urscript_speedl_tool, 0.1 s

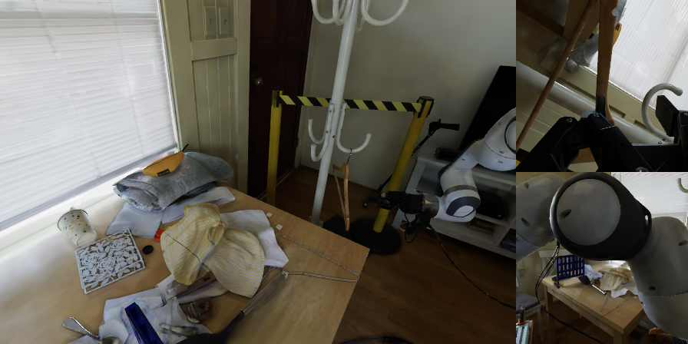R 460 610 811, -99 -4 17, -6 -84 -53, 53. Camera 660, 2 53 85, 100 -3 0

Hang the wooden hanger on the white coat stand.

halt
